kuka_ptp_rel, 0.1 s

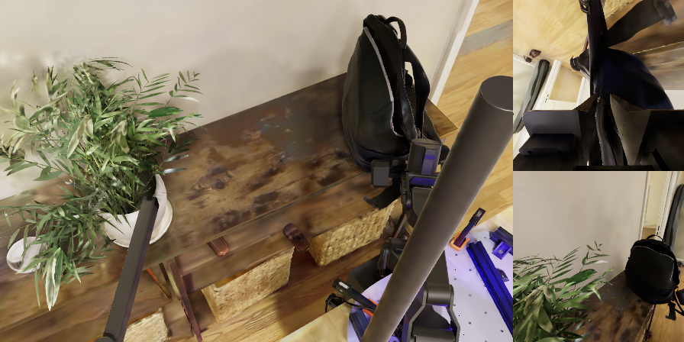R joints -37 29 26 -32 7 172, 175 -158 148, 58 -59 -57, 61 77 -18, 20. Camera -234 492 1060, 51 -28 -81, -49 -87 -1

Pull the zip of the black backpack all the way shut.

PTP_REL {A1 -0.18, A2 0.23, A3 -0.50, A4 0.95, A5 0.13, A6 -0.13}
GRIP(19.8)
